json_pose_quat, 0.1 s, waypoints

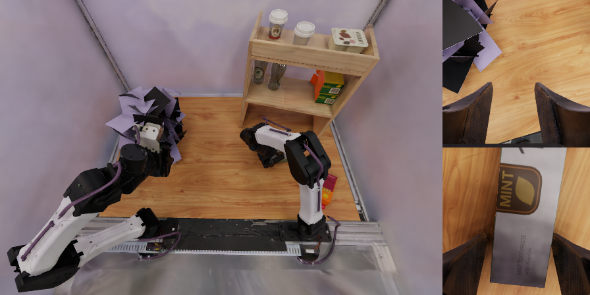R 327 -200 18, 18 -63 -76, -96 -28 1, 73. L 180 212 294, 83 -23 -52, -26 -97 1, 47. Camera -114 13 855, 51 2 -86, 2 -100 -1
{"right": {"position": [0.327, -0.200, 0.018], "rotation": [0.211, 0.750, -0.563, 0.277], "gripper": 0.073}, "left": {"position": [0.180, 0.212, 0.294], "rotation": [0.071, 0.863, -0.111, 0.487], "gripper": 0.047}}

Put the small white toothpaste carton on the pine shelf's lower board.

{"right": {"position": [0.327, -0.200, 0.019], "rotation": [0.213, 0.749, -0.561, 0.280], "gripper": 0.074}, "left": {"position": [0.180, 0.213, 0.294], "rotation": [0.071, 0.864, -0.107, 0.487]}}
